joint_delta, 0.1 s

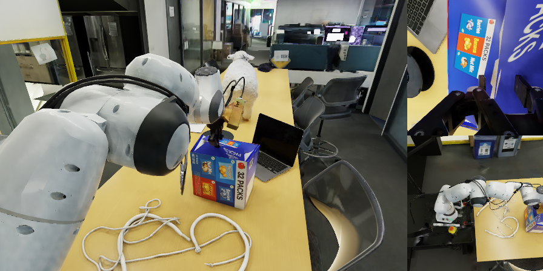R joints -14 43 13 -74 -13 141 -88, 841 -63 247, 40 -3 -91, -92 1 -40, 41. Camera -7 -272 706, 85 27 -44, 30 -95 -1

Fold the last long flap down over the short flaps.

R494508510501501515496499
